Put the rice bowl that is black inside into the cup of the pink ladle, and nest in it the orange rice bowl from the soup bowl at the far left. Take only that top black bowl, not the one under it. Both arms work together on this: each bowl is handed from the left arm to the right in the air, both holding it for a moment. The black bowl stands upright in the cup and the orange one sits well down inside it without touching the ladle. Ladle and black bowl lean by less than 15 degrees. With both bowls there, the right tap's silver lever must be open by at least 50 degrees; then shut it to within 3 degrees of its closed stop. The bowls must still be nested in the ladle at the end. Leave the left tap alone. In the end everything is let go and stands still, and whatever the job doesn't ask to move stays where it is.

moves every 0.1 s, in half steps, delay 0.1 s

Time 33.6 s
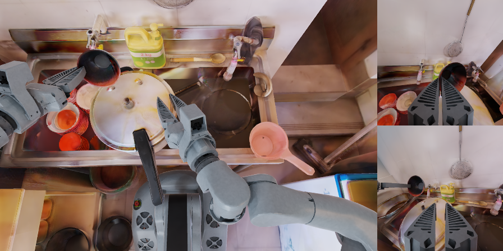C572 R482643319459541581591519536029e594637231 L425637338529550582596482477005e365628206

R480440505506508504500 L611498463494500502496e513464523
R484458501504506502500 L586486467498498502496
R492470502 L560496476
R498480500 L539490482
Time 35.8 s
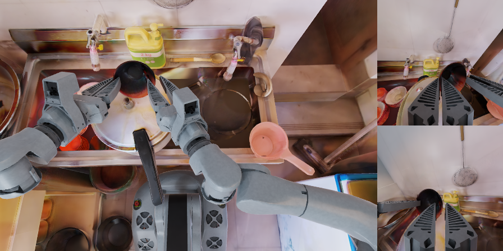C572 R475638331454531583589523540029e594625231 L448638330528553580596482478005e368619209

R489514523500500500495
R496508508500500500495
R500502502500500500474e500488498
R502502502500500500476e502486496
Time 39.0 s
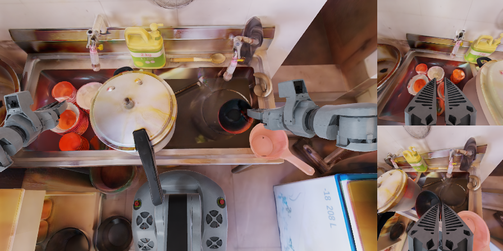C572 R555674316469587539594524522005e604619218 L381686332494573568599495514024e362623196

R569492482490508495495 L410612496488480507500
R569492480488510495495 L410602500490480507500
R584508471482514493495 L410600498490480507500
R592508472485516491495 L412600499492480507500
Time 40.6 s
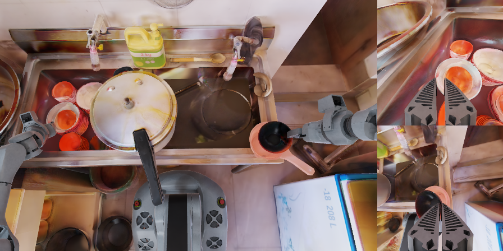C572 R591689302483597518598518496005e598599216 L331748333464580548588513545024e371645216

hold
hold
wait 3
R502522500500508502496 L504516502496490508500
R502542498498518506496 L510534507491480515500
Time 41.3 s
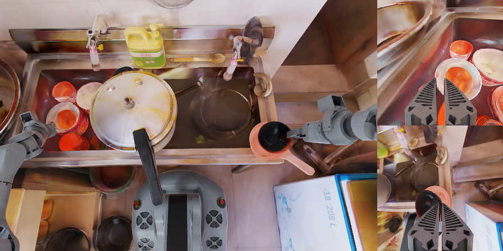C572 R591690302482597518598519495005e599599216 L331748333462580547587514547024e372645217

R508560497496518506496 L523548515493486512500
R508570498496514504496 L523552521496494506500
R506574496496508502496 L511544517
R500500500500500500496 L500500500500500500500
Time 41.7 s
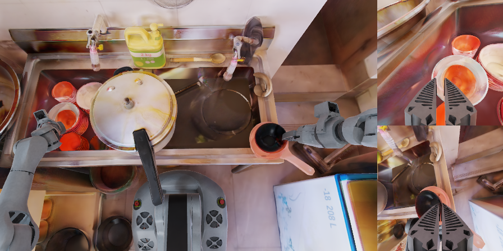C572 R591701303480596518596523484004e600602215 L332755335453578541582522553024e379650225

R500500500 L500500500500500500500
R504504504 L480504493
R504512498 L496508498
R504506498
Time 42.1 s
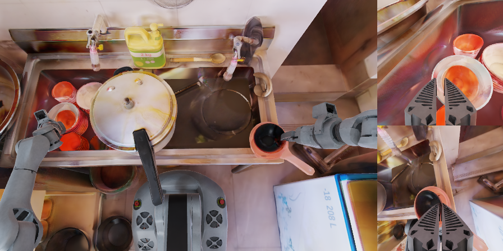C572 R591702303480596519596523485004e601603215 L331756335452578540582523553024e381650226

R504506498
R504504498
R506504498
R504504498
hold
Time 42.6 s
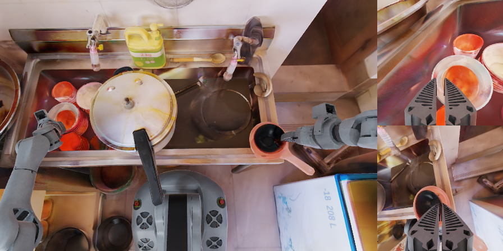C572 R591702303480596519596523485004e601603215 L331756335452578540582523553024e381650227

hold
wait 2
R500520498498502502496 L510508501
R500542496 L516516503498500498500
R500544496 L516524505
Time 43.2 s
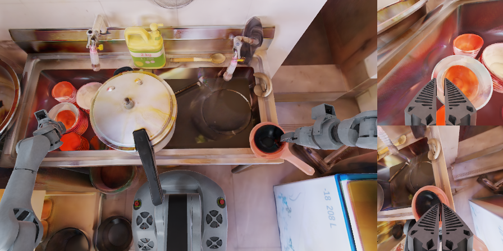C572 R591705303480596518596523484004e601605216 L332757335452578540582523553024e382650227

R498540496e514536499 L510524507
R502524496e512532499 L506516502500500500496
R505516488 L504506500
R502506492 L500502500500500500479
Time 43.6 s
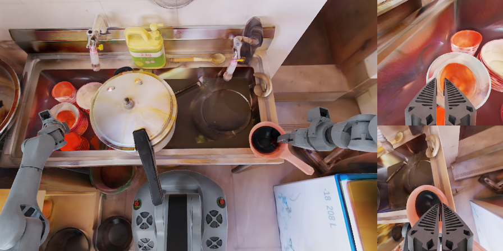C572 R591711303480596519596524484004e603610215 L334760336453578540582523553021e384651229

R500502496 L500502502500500500481
R500502496 L500502500500500500488
L502502500500500500489
L502502500500500500489
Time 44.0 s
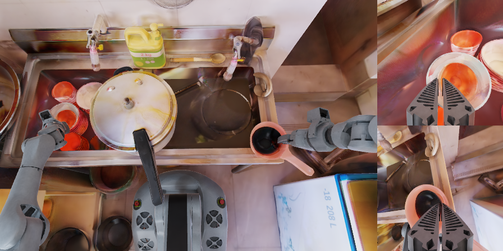C572 R591711302480596518596523484004e603610215 L334760336452578540582523553012e384651229

L502504498
L502504498
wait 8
R498500500500502500514 L502484498
R494500500500502500510 L502464500
R498474502500500500507 L502446500
R502450500 L504436504500500498492
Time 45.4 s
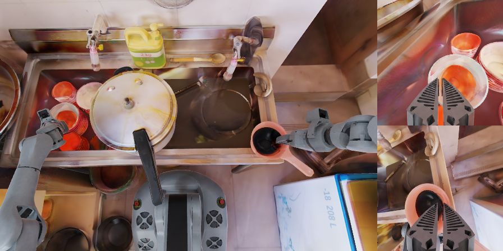C572 R591711302480596517596523483013e603609215 L334756336452578540582523553008e382650228

R502430506 L510420503502502498494
R493422510504500500500 L514408499
R449414517514498503505e508468466 L526386502508508498500
R414412523522496503505 L540368508514512497500
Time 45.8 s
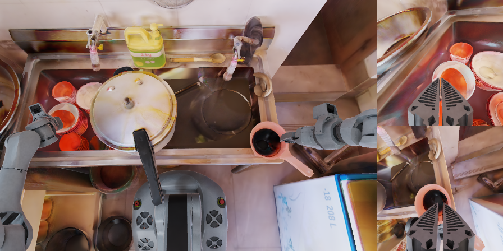C572 R589699302480596518596523484014e602605214 L337740336454579542583521552002e376645222

R388416527528494504506 L546366509518514497500e454480433
R380422529532494502500 L551370511520516495499e462482438
R372424528534492504500e530516444 L564388508520516495499
R372426526534492504500e531538460 L566384510522516495499
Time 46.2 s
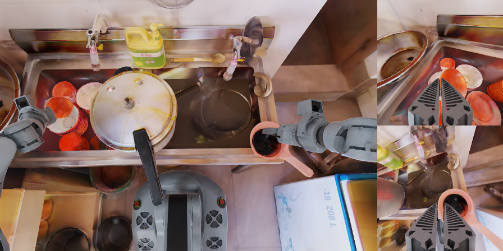C572 R567685306478591534596526493019e606599203 L349713339463574556589510545002e368640210

R373434520532494508505 L571380514524514494499
R371432520532492508505 L575380515526514494499
R372426522534492506505 L581384511526514496499
R380426521534492502500e502508502 L588390509526514496499
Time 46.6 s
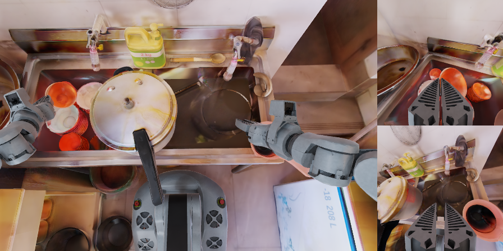C572 R541672311472580552595530506023e609603198 L365689342473564572593499536002e364635201

R380426521534494502500e497504514 L592392508526514494499
R385440517530494504500 L596392506526514494499e495504480
R385438515530492504500 L600396504526514496499e497512486
R383434517530492502500 L608418499524514495499
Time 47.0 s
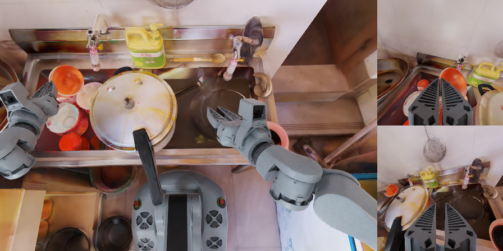C572 R516656315467565569594529518025e607602201 L384665344483549585596490525002e362633196

R381436517530492502500 L610412497528516496499
R383438517530492502500e462482560 L613410493530516496499
R393448513526494504500e460492562 L619422487530518498499e502534502
R407470512520496503500 L627426484530522500499e503546510
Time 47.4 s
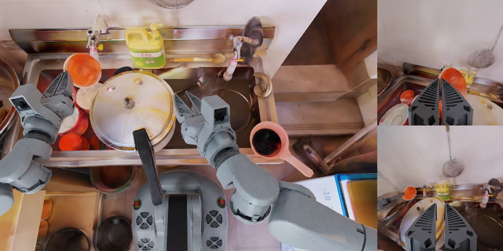C572 R492639319461546580592525530025e601596210 L406647343494531595598484512002e362636195

R429478510514496501500 L640458475528526502499
R452484505510496501500 L640462469532528504499
R480492507e489502517 L629482462528530506499
R496498504 L617500461526530508499e505558490
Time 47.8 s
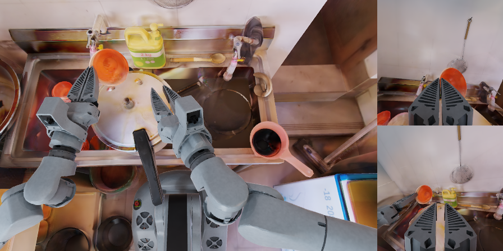C572 R478634321458537583590523536025e594593217 L433636338511510599599487490002e362644195

R504504504 L580510469518522507499e507558490
R504500502 L558530476508516502499
R504498502 L529514488504508502499
R504498502 L510502495
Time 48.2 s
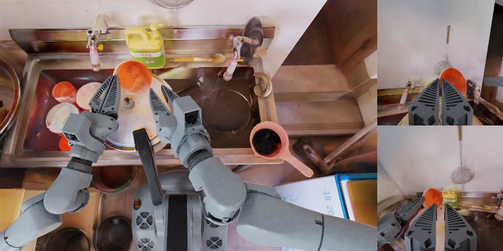C572 R478634321458537583590523536025e594594218 L447638332524499597597493476002e363652193

R504498502 L502494498
L502494498
L502494498
L502494498
L502496498
hold
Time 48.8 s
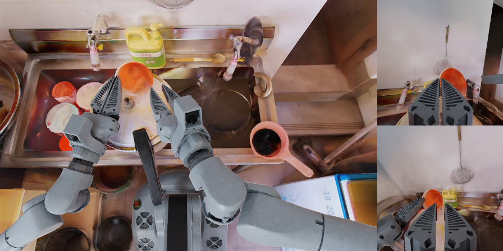C572 R478634321458537583591523536025e594594218 L448638332525499597597493475002e363652193

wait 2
R497514518500494504500
R494526538499486510500
R491542550497486510500
R485542555498490506500
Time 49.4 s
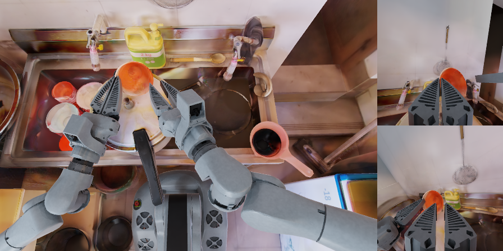C572 R477635326451534580587527541025e595597219 L448638332525499597597493475002e363652193

R477540547
R476536537e476520539
R481518517e484516525
R496518504
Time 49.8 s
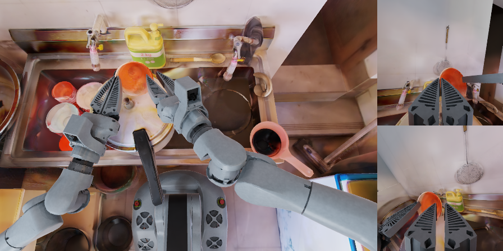C572 R473640335448534579585529544025e592601225 L448638332525499597597493475002e363652193

R498510500498500500475
R498508500498500500475
R498508500498500500493
R498508500
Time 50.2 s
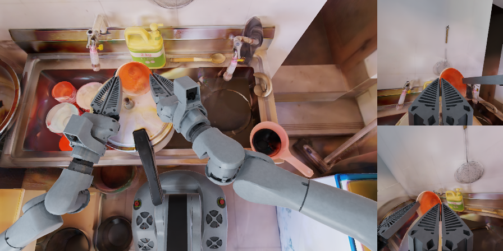C572 R473641335448534578585529543003e592602225 L448638332525499597596493475002e363652193

R498506498
R500506498
R500506498
R500504498
R500504498
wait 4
L500498500502500500523
L500498500502500500523
L495502478500500500516
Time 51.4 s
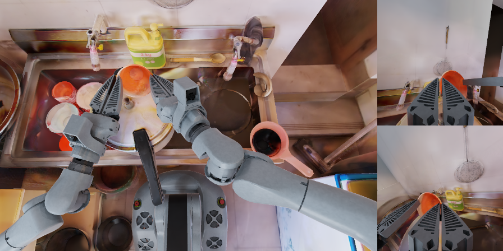C572 R473642335448535578585529543002e592602226 L448637332525498597597493475016e363652192

R500494504 L491504455
R524496503510506495500 L472508466e491506449
R548498503519510491498 L455508487e495526454
R578502497525512488498 L443512514492500500500
